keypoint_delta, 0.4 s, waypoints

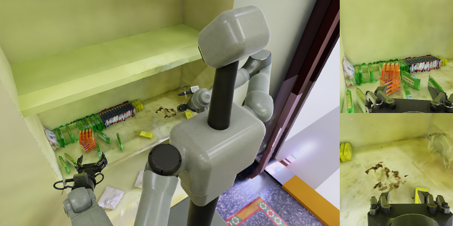R 80 833 977, -25 74 63, 93 1 36, 62. L -344 801 621, -18 27 95, 98 0 19, 89. Camera 926, 0 66 75, 100 0 0

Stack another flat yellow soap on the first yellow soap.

R534531504519502518536500495 L500500500504500501495500499
